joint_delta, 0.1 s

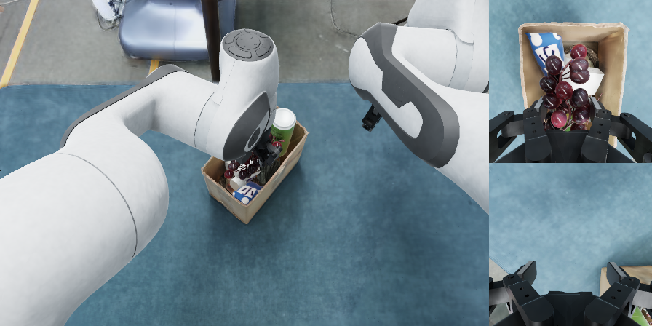R joints -7 19 2 -101 -1 121 81, 640 -307 240, 0 0 -100, -76 65 0, 85. L joints -22 23 -5 -105 -1 128 148, 566 -42 180, -3 -3 -100, 62 78 -5, 50. Camera 243 -35 885, 39 1 -92, 3 -100 0

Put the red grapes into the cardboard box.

R500500500500500500500501 L490497509481527519485460
